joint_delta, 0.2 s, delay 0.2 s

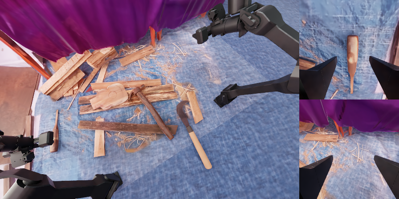R joints 1 69 73 -44 1 -1, 350 -385 270, 76 -1 -65, 1 -100 2, 86. L joints 29 119 101 -74 0 -133, 343 578 79, -3 -1 -100, 30 95 -2, 65. Camera 56 134 666, 30 -20 -93, -56 -83 0

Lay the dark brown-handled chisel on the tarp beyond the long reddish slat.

L502502485516500499501
